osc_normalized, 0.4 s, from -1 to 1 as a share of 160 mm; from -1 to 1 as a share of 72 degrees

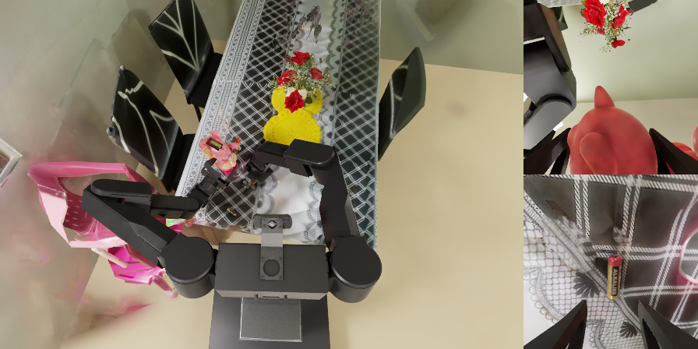R 482 63 51, 9 11 -99, 65 75 14, 44. L 422 167 284, 84 -54 6, 49 80 36, 66. Camera -160 4 1281, 47 3 -88, 3 -100 -2

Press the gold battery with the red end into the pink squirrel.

[-0.001, 0.039, -0.099, 0.003, 0.005, -0.023, 0.12, 0.000, -0.002, 0.001, -0.001, -0.004, -0.004, 0.50]
